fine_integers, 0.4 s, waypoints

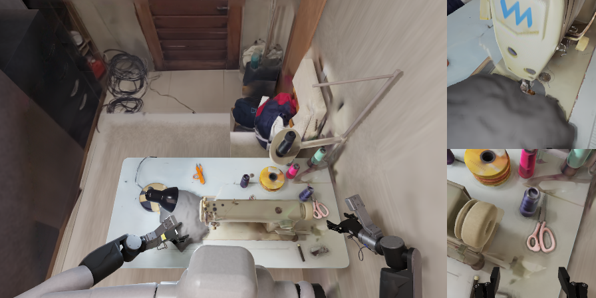R 261 -439 233, 54 17 -83, 35 -94 3, 70. L 258 191 44, 37 -61 -71, -86 -51 0, 58. Camera 38 15 1215, 48 -1 -88, 0 -100 1
26086,-43885,23329,-28827,-5407,-8961,7040,25752,19080,4370,22618,-12824,9405,5773

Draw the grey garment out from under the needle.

26086,-43885,23329,-28827,-5407,-8961,7040,25679,19166,2225,22653,-12807,9351,3581
